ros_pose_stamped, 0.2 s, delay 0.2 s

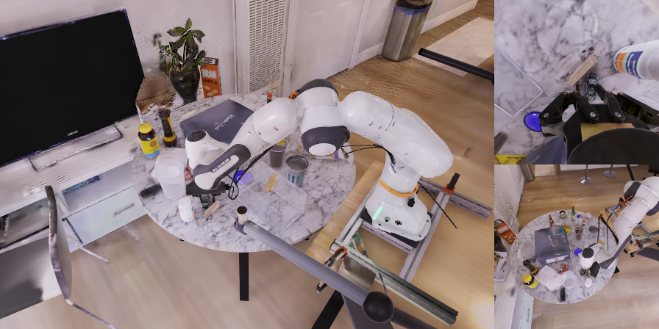R 588 333 23, -2 -2 -100, 74 68 -3, 47. Camera -80 898 1074, 45 -55 -70, -78 -63 0
pose: {position: {x: 0.5881, y: 0.3331, z: 0.0227}, orientation: {x: -0.403, y: -0.915, z: 0.014, w: 0.005}}
gripper: {position: 0.0465}

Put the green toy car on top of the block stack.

pose: {position: {x: 0.5989, y: 0.3392, z: 0.0134}, orientation: {x: -0.399, y: -0.917, z: -0.001, w: 0.003}}
gripper: {position: 0.0469}
